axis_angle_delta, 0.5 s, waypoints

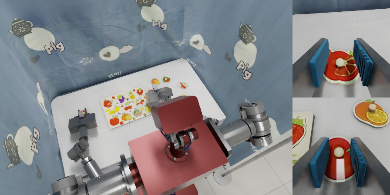R 517 -163 27, 71 -1 -70, -2 -100 -1, 25. L 529 295 42, 88 -6 -47, -8 -100 -3, 30. Camera -124 166 1116, 48 -21 -85, -38 -92 2

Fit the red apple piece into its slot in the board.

right position: 0.2 0.1 -0.2; rotation: -0.02 -0.95 -0.30 0.8; gripper: 0.0
left position: -2.4 -8.9 2.1; rotation: 0.07 0.58 -0.81 21.7; gripper: 4.1
